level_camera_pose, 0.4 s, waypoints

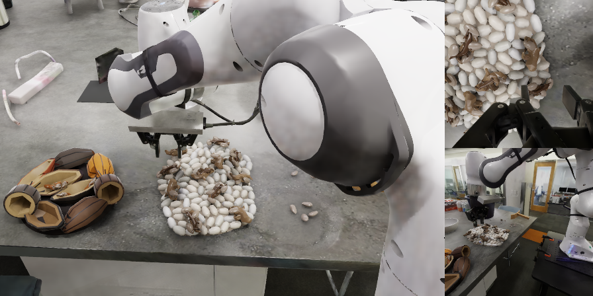R -113 584 667, -5 100 7, -100 -5 0, 45. Camera 717, 1 65 76, 100 -1 0
R472646417495600507400495500045

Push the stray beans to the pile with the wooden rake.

R517645415494600505400494497048
